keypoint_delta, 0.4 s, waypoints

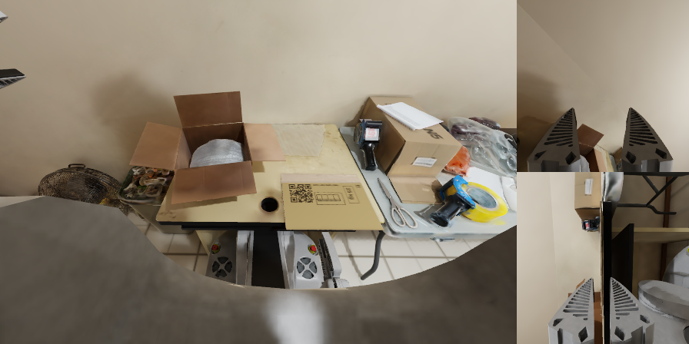R 195 543 248, 1 2 100, 0 100 -2, 36. L -427 81 374, 29 -8 95, 64 -72 -26, 119. Base. Head 0 45. Camera 550, 0 71 70, 100 0 0

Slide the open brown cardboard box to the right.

R500500500500496500500504500 L486594590486497508540540485 B500500500 E500500
